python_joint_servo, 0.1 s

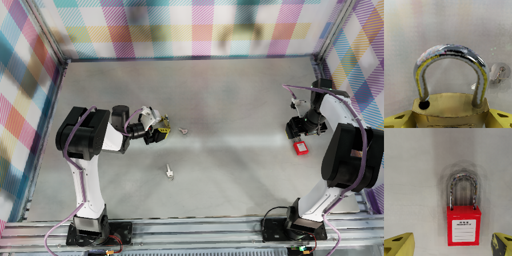R joints -13 97 67 -54 -2 -23, 313 -375 77, 11 0 -99, 17 -98 2, 55. L joints -9 120 42 47 52 27, 390 113 28, 40 -85 -33, -91 -42 -1, 47. Camera -174 22 948, 51 -1 -86, -2 -100 0
right.servo_j([-0.233, 1.688, 1.177, -0.950, -0.030, -0.400])
right.gripper.move(0.055)
left.servo_j([-0.153, 2.096, 0.736, 0.817, 0.902, 0.466])
left.gripper.move(0.047)

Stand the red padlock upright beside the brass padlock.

right.servo_j([-0.257, 1.749, 1.221, -1.050, -0.007, -0.432])
right.gripper.move(0.056)
left.gripper.move(0.002)
